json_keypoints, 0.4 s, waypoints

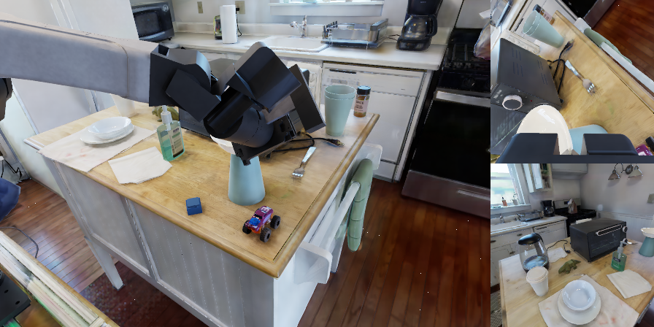R 401 -324 163, 83 3 -55, -42 -61 -67, 2. Camera 7 -555 423, 70 46 -54, 52 -85 -5
{"arm": {"points": [301.2, -327.1, 229.0, 405.9, -317.1, 170.1, 396.7, -330.5, 155.6]}}

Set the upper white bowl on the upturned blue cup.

{"arm": {"points": [300.8, -326.1, 228.2, 413.8, -304.5, 182.3, 387.7, -342.3, 141.3]}}
